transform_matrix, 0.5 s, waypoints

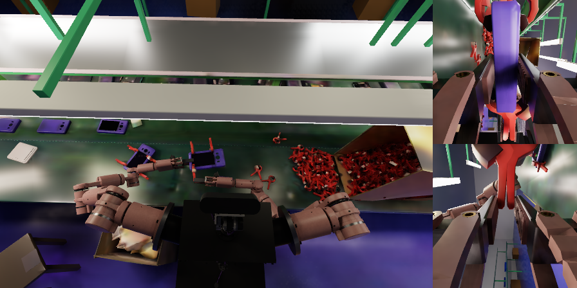R 234 146 169, 3 100 1, 4 1 -100, 18. L 348 186 164, 18 -98 0, 1 0 100, 22. Camera -129 31 1253, 48 1 -88, 3 -100 0
right matrix: 0.999 0.037 0.034 0.234 -0.034 0.007 0.999 0.146 0.036 -0.999 0.008 0.169; gripper: 0.018
left matrix: 0.983 0.011 0.183 0.348 0.183 0.002 -0.983 0.186 -0.011 1.000 0.000 0.164; gripper: 0.022

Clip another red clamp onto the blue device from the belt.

right matrix: 0.999 0.035 0.029 0.234 -0.029 0.007 1.000 0.146 0.034 -0.999 0.008 0.169; gripper: 0.058
left matrix: 0.984 0.001 0.179 0.348 0.179 0.002 -0.984 0.186 -0.001 1.000 0.002 0.164; gripper: 0.000
